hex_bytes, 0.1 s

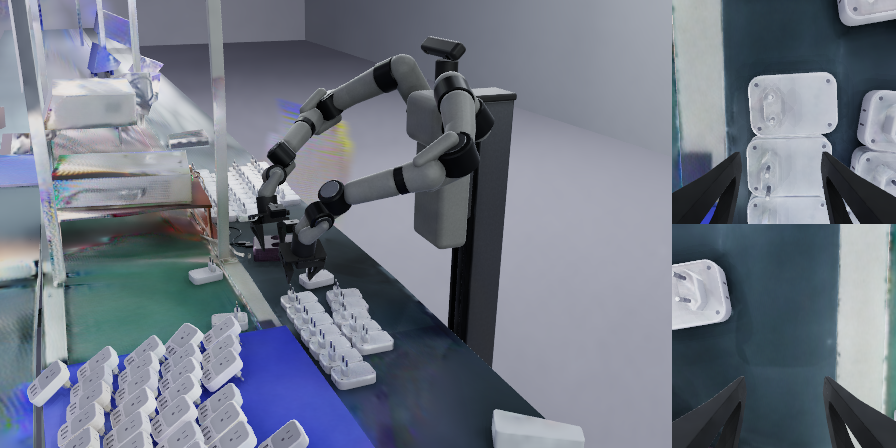R -170 722 1803, 13 93 -34, -94 0 -35, 49. L -90 723 1603, -13 93 34, 94 1 35, 51. Camera 818, 0 34 94, 100 0 0

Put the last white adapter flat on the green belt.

82A7D381A8598067176EF80E84580E7B08088CE6ED
